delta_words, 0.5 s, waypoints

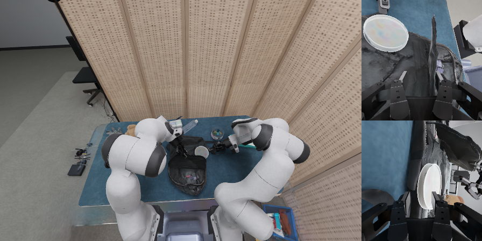R 210 1028 554, -89 42 -19, -41 -91 -9, 36. L -4 955 488, 53 75 -38, -6 -42 -91, 44. Camera 1091, -3 77 64, 100 3 0

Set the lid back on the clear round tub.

R left 27 down 1 near 6 tipaway 0 open 1 L right 0 tipaway 0 open 1
